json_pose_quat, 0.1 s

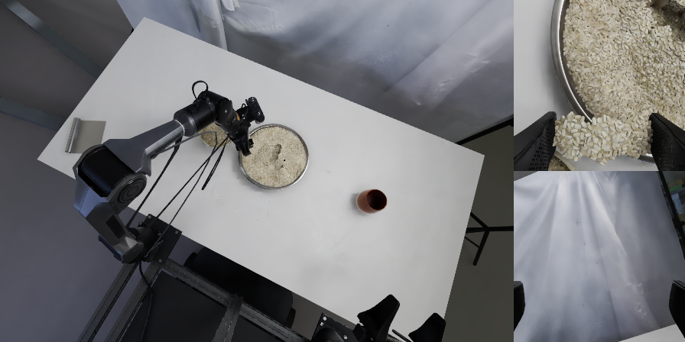R 172 -309 321, 93 -4 35, 8 -94 -32, 100. L 422 161 88, 18 -24 -95, -68 -73 5, 59. Camera 168 -2 786, 24 12 -96, 44 -90 0
{"right": {"position": [0.172, -0.309, 0.321], "rotation": [0.126, -0.558, 0.111, -0.813], "gripper": 0.100}, "left": {"position": [0.422, 0.161, 0.088], "rotation": [0.078, 0.921, -0.359, 0.130], "gripper": 0.059}}

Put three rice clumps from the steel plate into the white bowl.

{"left": {"position": [0.425, 0.218, 0.087], "rotation": [0.037, 0.972, -0.188, 0.135], "gripper": 0.054}}
